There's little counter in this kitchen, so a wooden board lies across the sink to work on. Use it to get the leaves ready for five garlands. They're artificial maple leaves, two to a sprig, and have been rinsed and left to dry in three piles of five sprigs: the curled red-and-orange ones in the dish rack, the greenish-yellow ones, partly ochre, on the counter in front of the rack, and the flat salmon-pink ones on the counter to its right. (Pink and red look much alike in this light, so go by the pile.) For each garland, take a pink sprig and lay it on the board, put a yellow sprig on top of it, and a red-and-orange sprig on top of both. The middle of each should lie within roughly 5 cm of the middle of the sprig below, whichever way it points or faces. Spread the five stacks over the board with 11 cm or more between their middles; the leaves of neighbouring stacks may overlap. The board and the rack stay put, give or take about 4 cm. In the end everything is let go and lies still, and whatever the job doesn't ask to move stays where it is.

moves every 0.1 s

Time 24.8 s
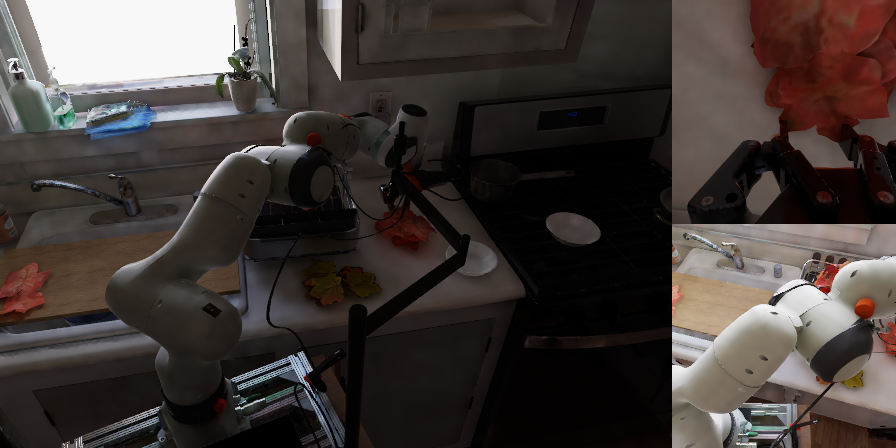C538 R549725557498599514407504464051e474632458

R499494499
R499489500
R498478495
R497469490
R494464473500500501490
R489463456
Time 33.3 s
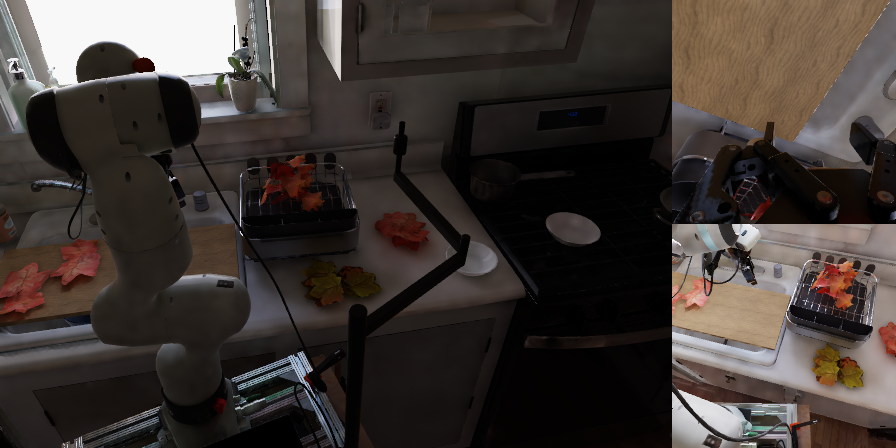C538 R401691517513598514444495583074e426577406

R583493487506547512500
R582494488505547512500
R581495489505546513500
R580496490504546513500
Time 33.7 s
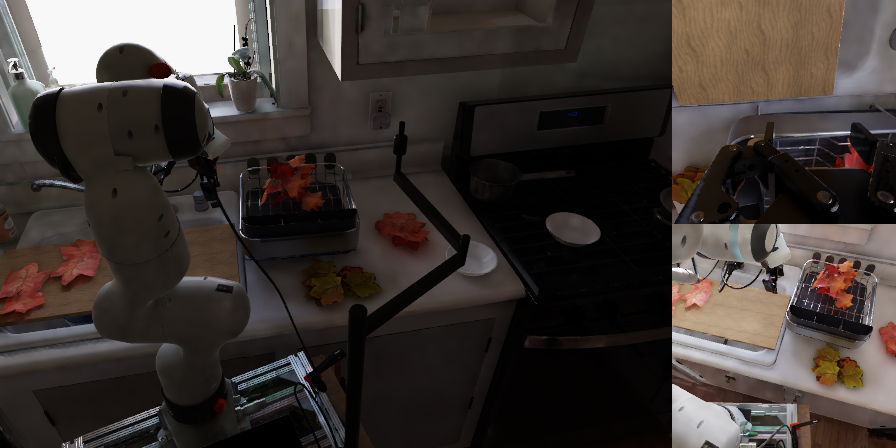C538 R427689517508599514489487599074e430576400

R580496491503547513500
R579497492502547513500
R578497494502547513500
R577497496501547512500
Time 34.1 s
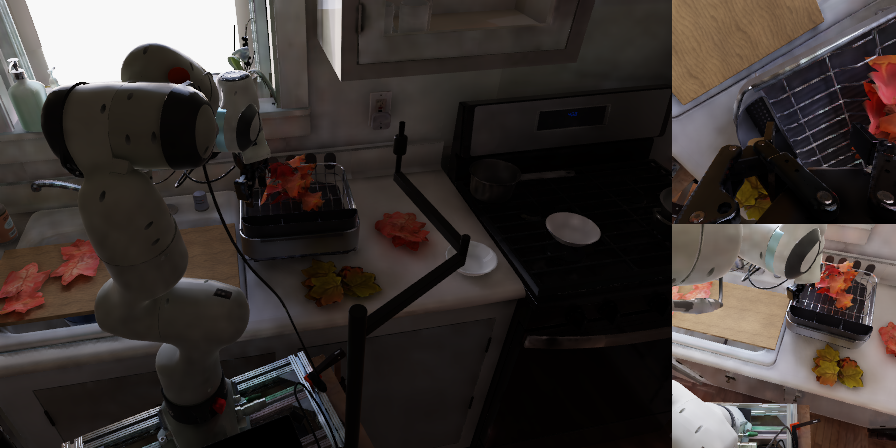C538 R450688516503599513531486594074e433576399

R576498499500547512500
R576500501498547512500
R576502502497547513500
R577503503496547513500
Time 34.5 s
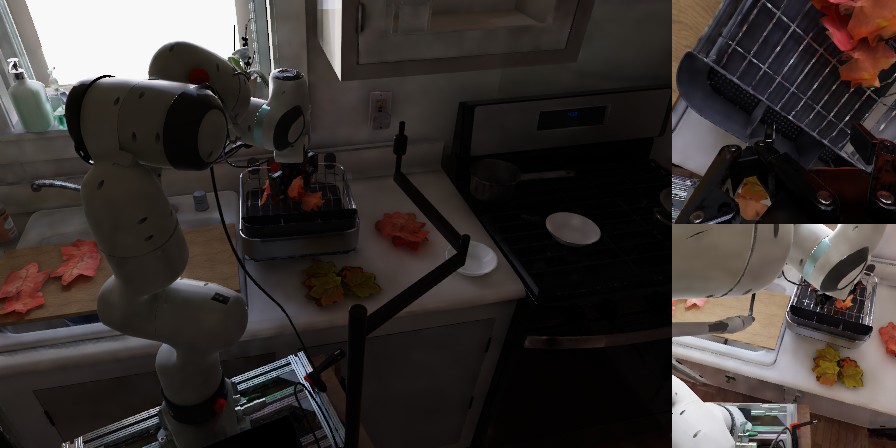C538 R475686516500599515571490569074e437577403

R577504504495547512500
R577505505495546512500
R576506506494546511500
R575507507494545510500
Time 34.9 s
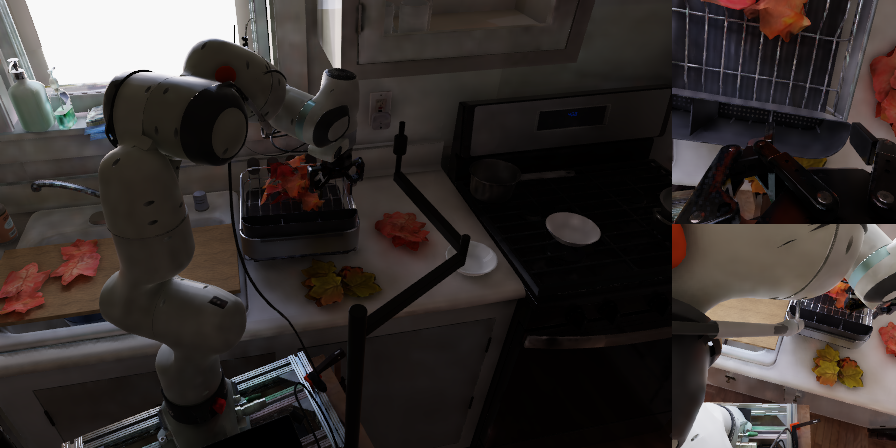C538 R503687516496599513597500524074e444580414

R573510508494541509500
R571513510495538508500
R567518513495533507500
R565523516496529506500
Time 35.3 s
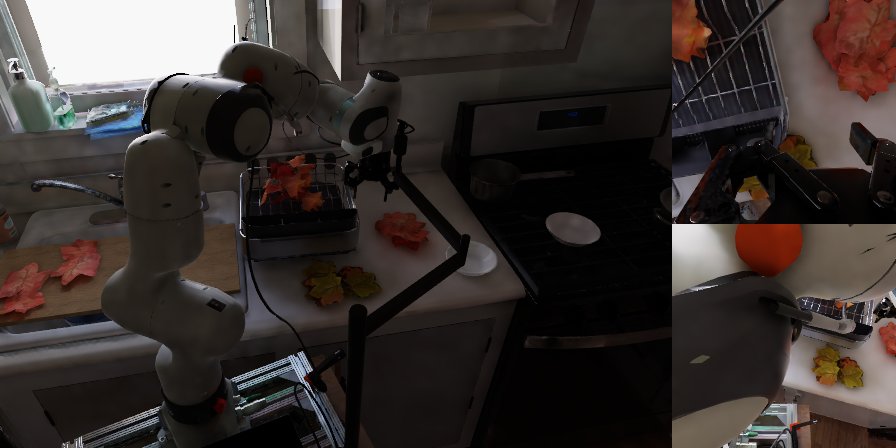C538 R525690517496599510599505487074e452586426

R560530523496523505500
R558535528497519505500
R550537531498514505500
R545536532498511504500
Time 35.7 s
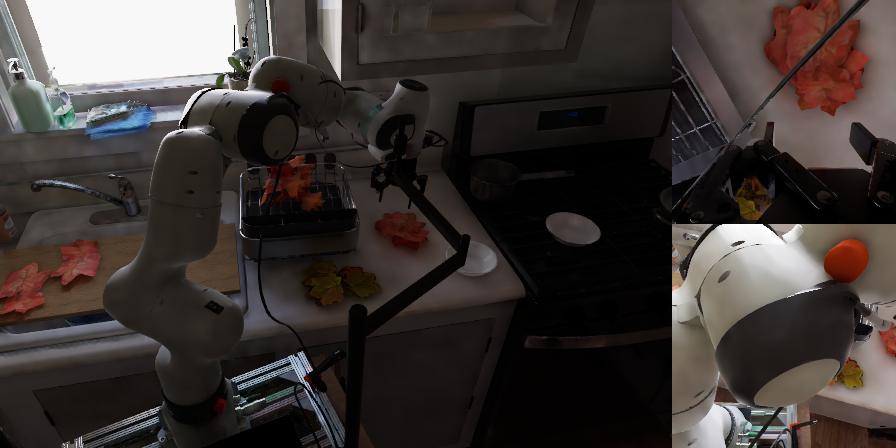C538 R542699523497600508595506470074e461596438

R534529528499507504500
R525521524500505504500
R514511516500504504500
R507504510501503504500e508516510
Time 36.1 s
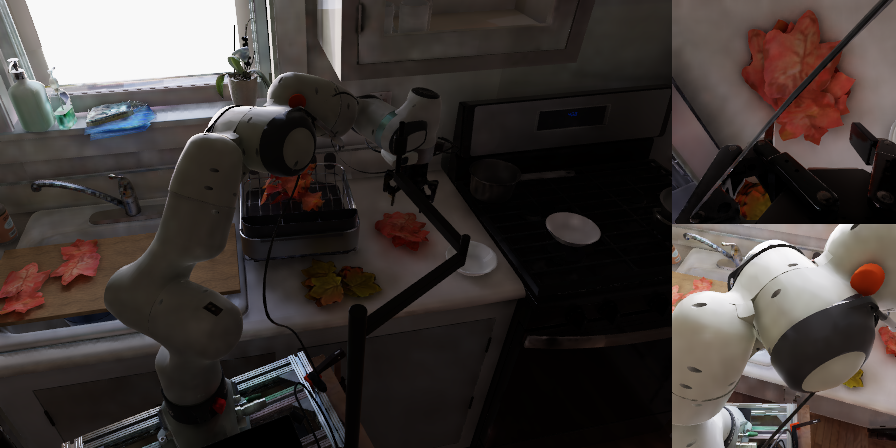C538 R550706529497600506594505466074e467606446

R501500505501503504500e504509506
R499499502501502504500
R497499501501501504500
R496500501501501504500
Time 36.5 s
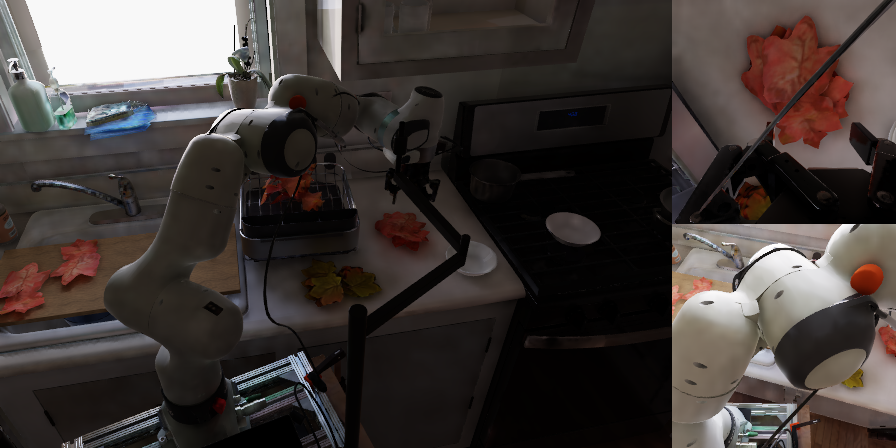C538 R550705530496600507593506465074e468608447

R497501500501501503500
hold
hold
hold
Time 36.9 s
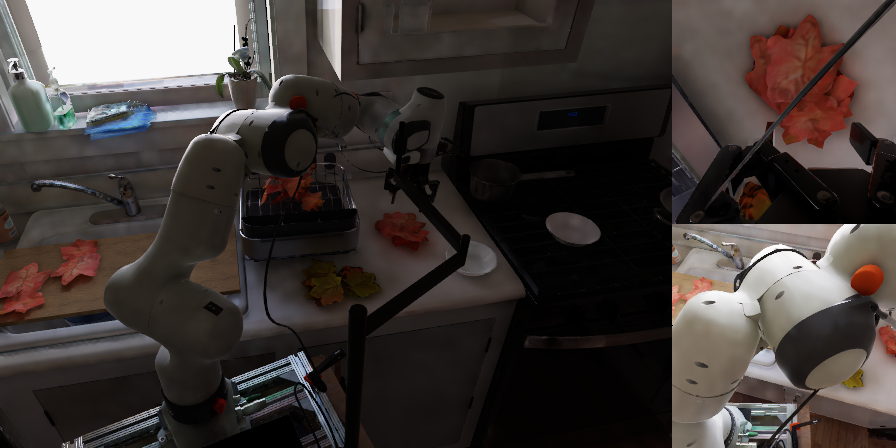C538 R550706530494600507593508464074e468608447

hold
hold
hold
hold
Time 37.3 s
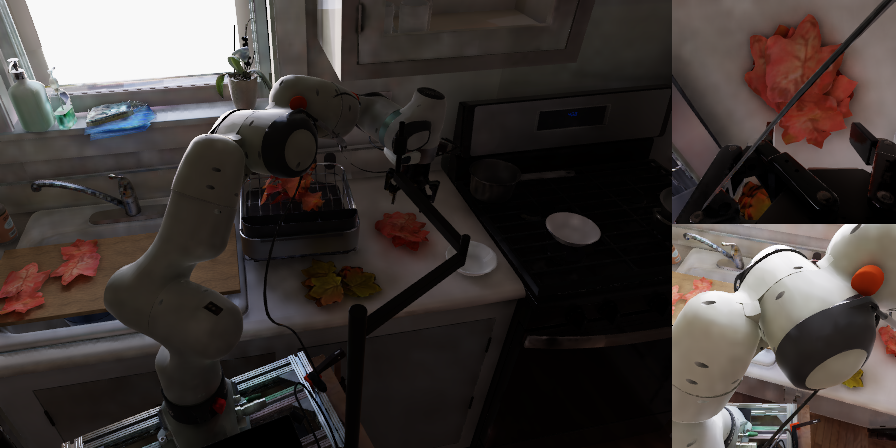C538 R550706530494600508593509464074e468608447

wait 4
R497504494499500501500
R495508488497499501500
R493512482494499502500
R492516477492499503500
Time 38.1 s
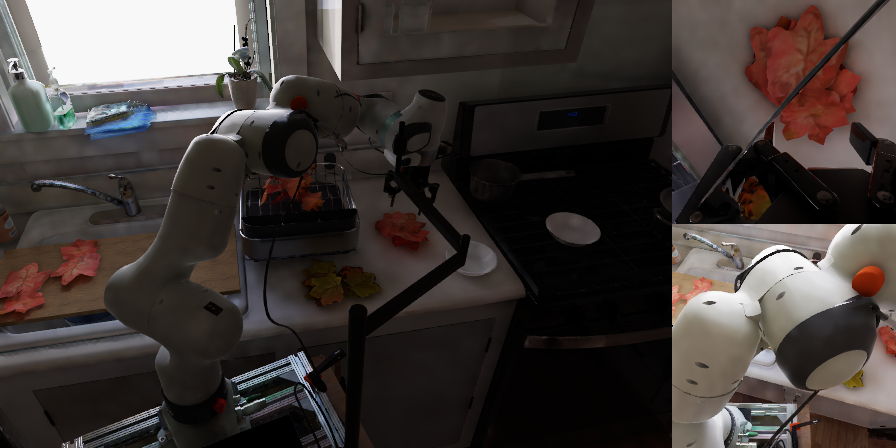C538 R549707528492599506593510464074e468608447

R493516477491499502500
R496514478490499501500
R495520477488499501500e497511511
R494527477486499501500e497516515
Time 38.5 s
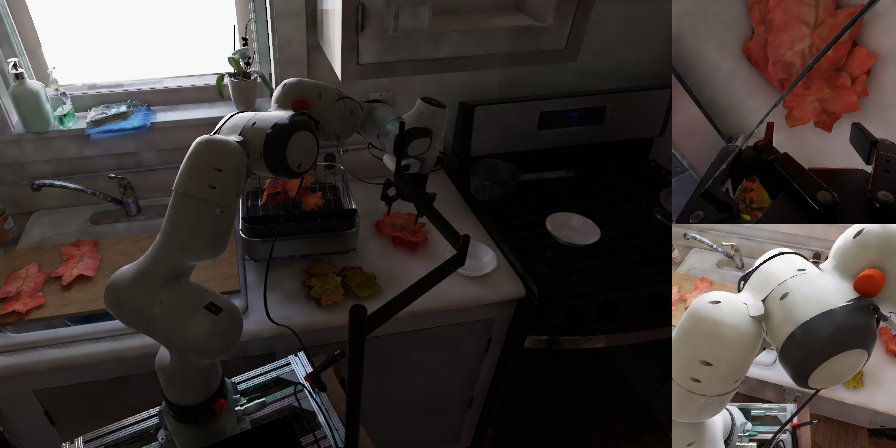C538 R546712522486599498593512464074e469610448

R496530482488499500500
R498532489492499499500
R501526493495499498500
R503520495496500497500
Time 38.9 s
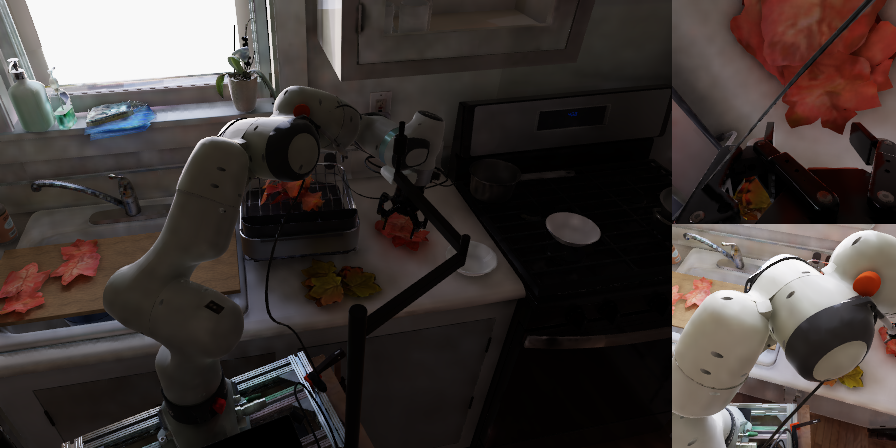C538 R543721518484598490592512464074e469614451

R505511497498500496500
R506505499499500496500
R506501500499500496500e493501505
R505500500499500496500e492501505
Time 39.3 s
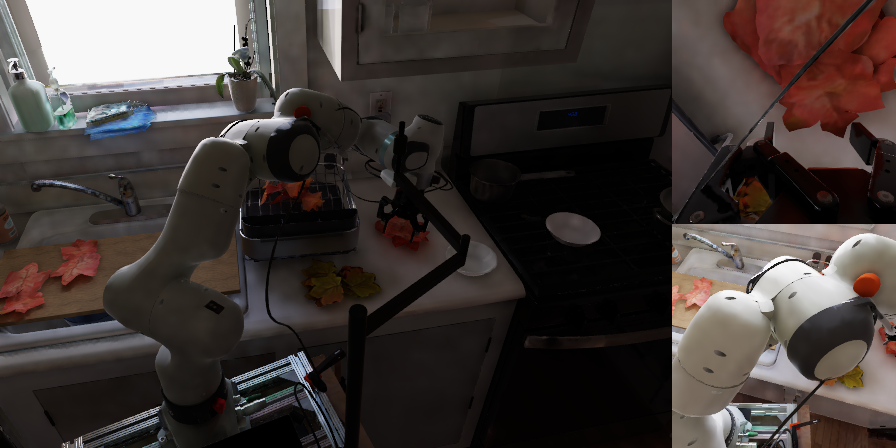C538 R544723518484598489592511464074e469615452

R504500501499500496500
R503501501499499497500
R502502501500499498467
R503502500500500498467
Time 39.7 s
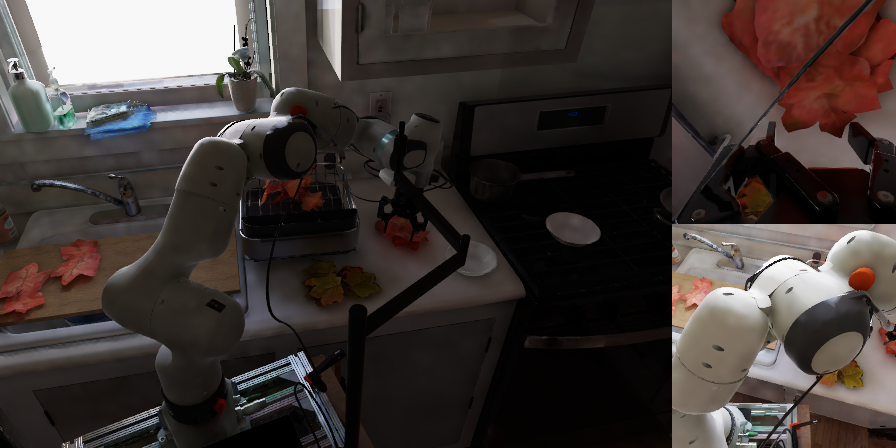C538 R544723518486598488593509464067e467615453

R502502500501500499470
R501501499501500500479
R499500499500500500488
R499500499500500500489
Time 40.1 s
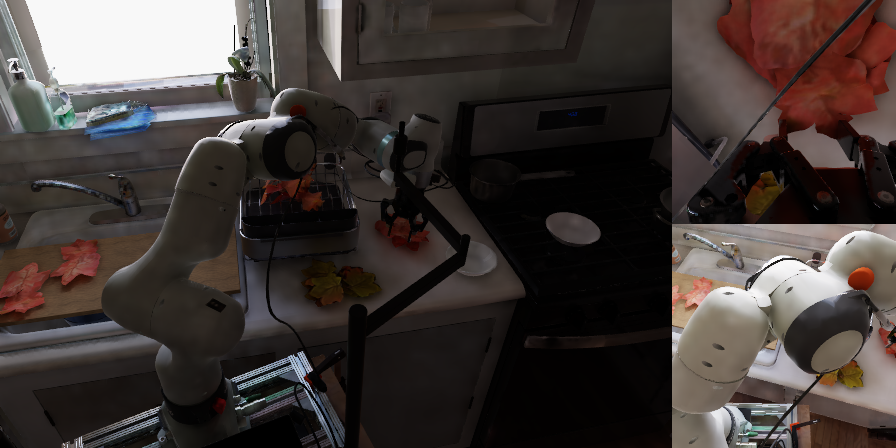C538 R545723518487599489593508464052e467615453

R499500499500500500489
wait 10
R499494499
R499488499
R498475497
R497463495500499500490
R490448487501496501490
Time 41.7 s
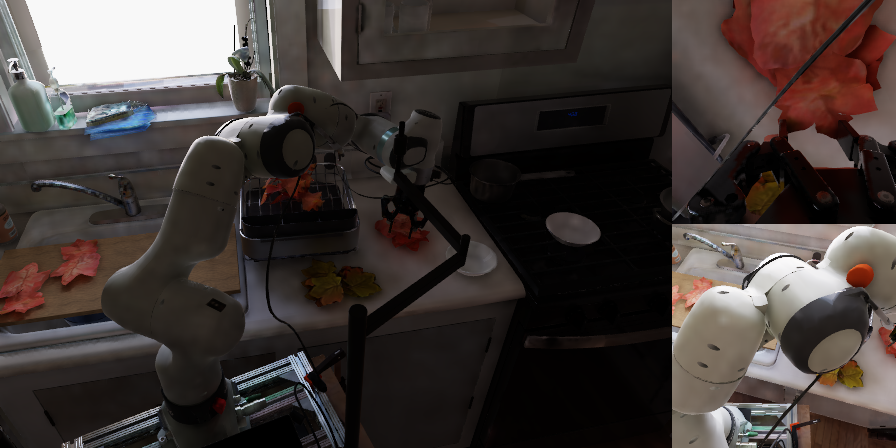C538 R545719518488599490593508464052e466612452

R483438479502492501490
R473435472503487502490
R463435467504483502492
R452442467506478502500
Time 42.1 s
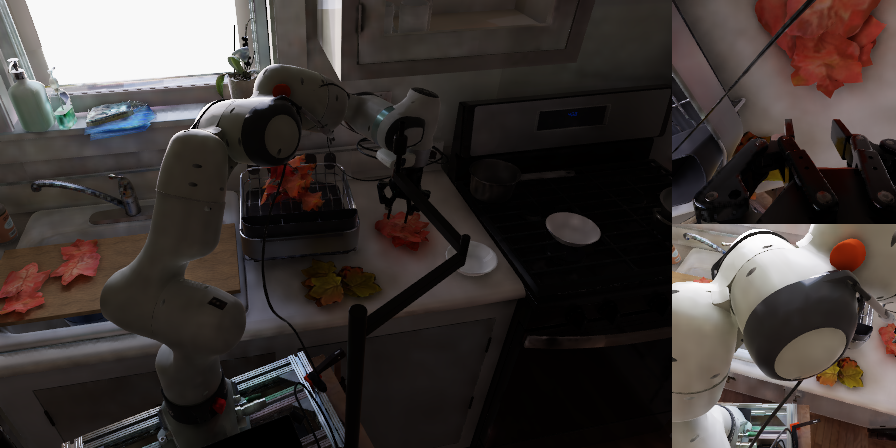C538 R540702514488599494597510477041e461601444

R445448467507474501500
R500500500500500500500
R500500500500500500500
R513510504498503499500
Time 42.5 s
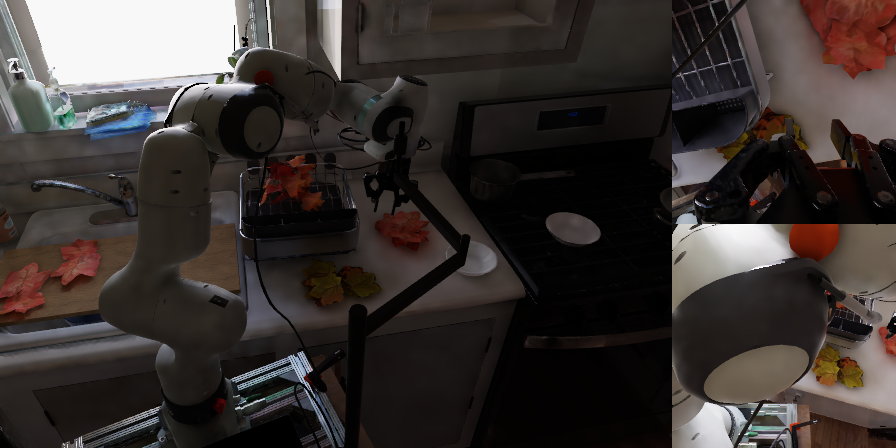C538 R532694509487599496599512488041e455592435

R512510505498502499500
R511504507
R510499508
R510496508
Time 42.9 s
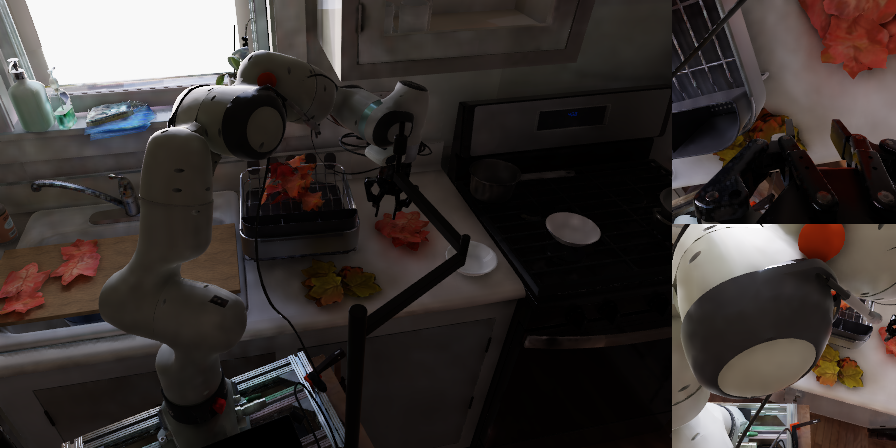C538 R533697509488599495599511488041e456593437

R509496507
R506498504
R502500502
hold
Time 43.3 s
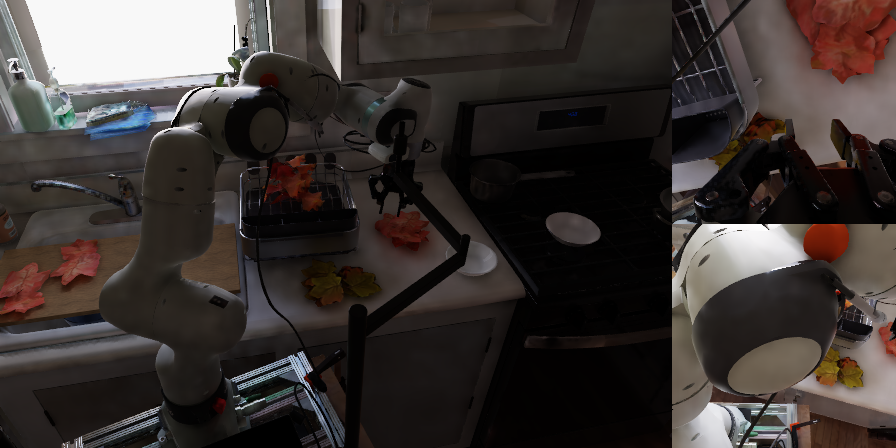C538 R535696511489599496599510487041e457594438

R497500500
R497499499
R498499499
R499499499
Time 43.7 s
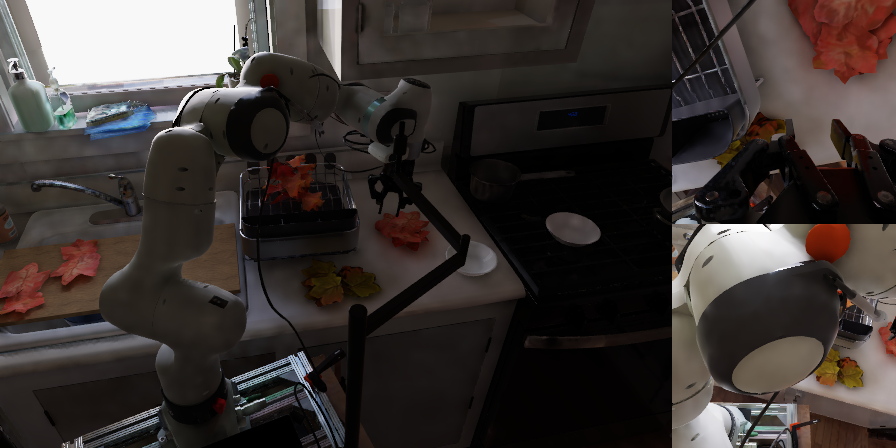C538 R535696511488599495598511486041e457594438

hold
hold
R504501503501501500533
R509504507501503500533
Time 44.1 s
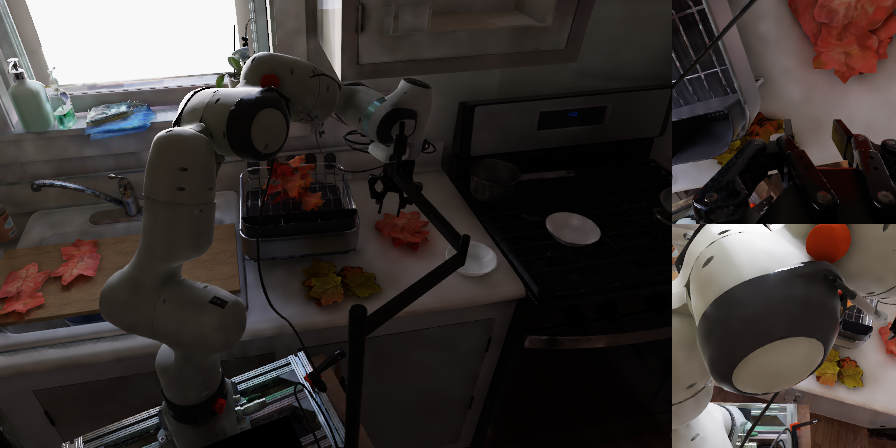C538 R535696511488599495598511486048e457595439

R522509517503510498531
R534515526504516496522
R540519532505519494513
R542521535505519493505
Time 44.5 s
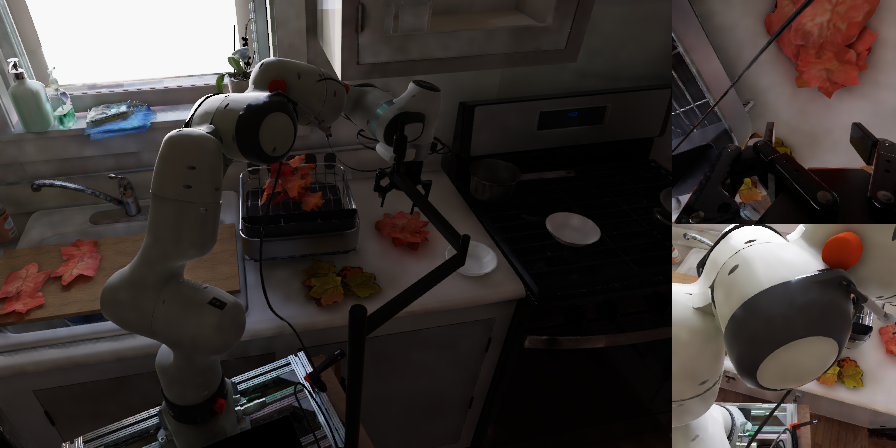C538 R542699517489599501595511471074e461599442

R535518530503514494500
R528514526502509496500
R519508518501504497500
R513504512501502497500
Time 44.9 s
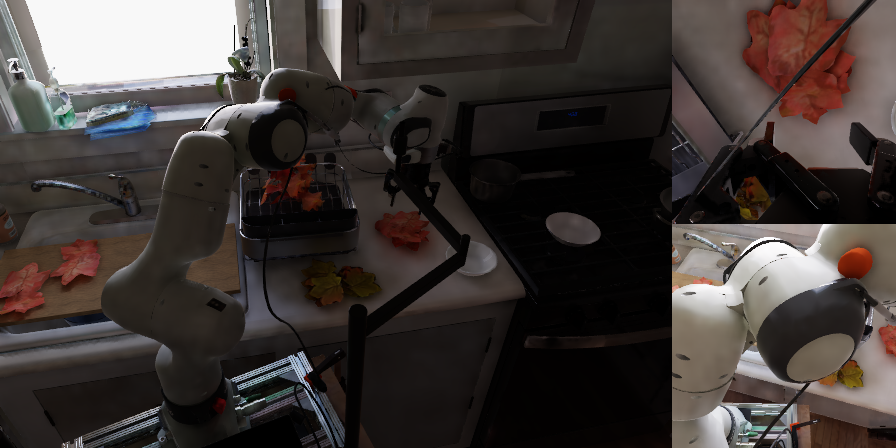C538 R549703523492600504592509463074e464605447

R508502507
R505500505
R504500504
R504500503
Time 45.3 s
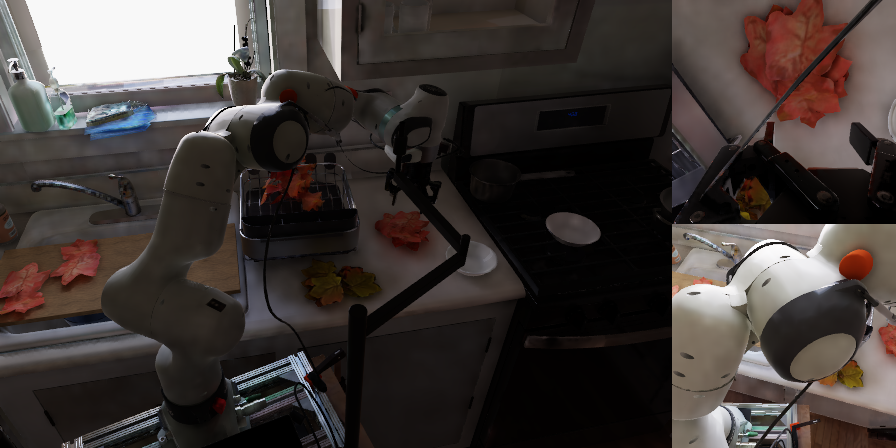C538 R549703524493600504592508462074e465606447

R504501503
R503502502
R503502501
R502501501
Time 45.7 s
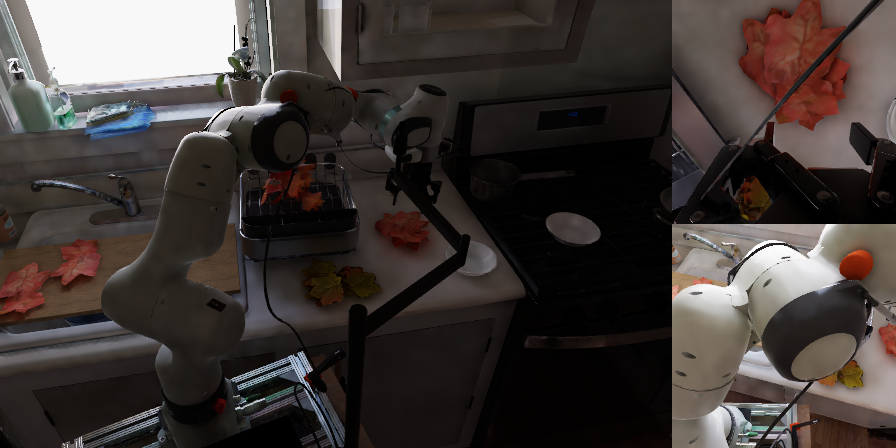C538 R550703524494600504592507462074e465606448

hold
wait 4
R497505495
R494511491500501499500
R487524485501503495500
